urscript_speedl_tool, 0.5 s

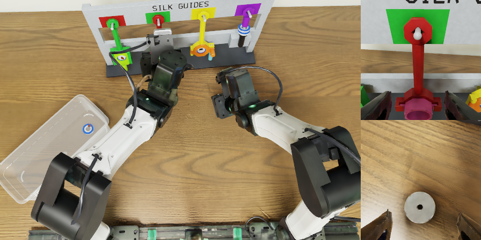R 137 866 364, -19 83 52, 93 -1 36, 57. L -49 691 433, -9 37 92, 99 0 10, 44. Camera 904, 0 95 32, 100 0 0

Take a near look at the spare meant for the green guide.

speedl(in_tool([-0.002, -0.001, 0.001, 0.00, 0.01, -0.01]), a=5) # right
rq_move(99) # right
speedl(in_tool([0.000, 0.001, 0.000, -0.01, 0.00, 0.00]), a=5) # left
rq_move(140) # left
